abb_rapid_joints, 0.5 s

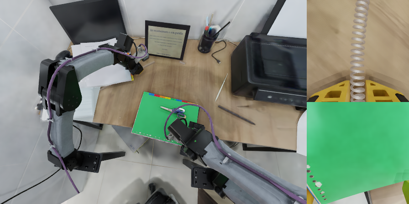R joints 49 79 33 -44 16 -28, 155 -199 20, 22 -16 -96, 95 -20 25, 92. L joints -18 138 107 -34 14 27, 515 98 14, 31 -37 -88, -75 -67 2, 12. Camera 96 -63 628, 34 9 -94, 12 -99 -5
T_ROB_R: MoveAbsJ [49.0,78.5,33.2,-43.8,15.7,-28.2], vmax, fine, tool0;
T_ROB_R: g_MoveTo 92.3;
T_ROB_L: MoveAbsJ [-18.1,138.2,107.2,-34.2,14.5,26.7], vmax, fine, tool0;
T_ROB_L: g_MoveTo 12.3;

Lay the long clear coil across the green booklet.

T_ROB_R: MoveAbsJ [40.5,78.9,33.3,-35.9,13.6,-48.3], vmax, fine, tool0;
T_ROB_R: g_MoveTo 92.8;
T_ROB_L: MoveAbsJ [-18.0,138.2,106.9,-34.3,14.7,26.7], vmax, fine, tool0;
T_ROB_L: g_MoveTo 0.0;
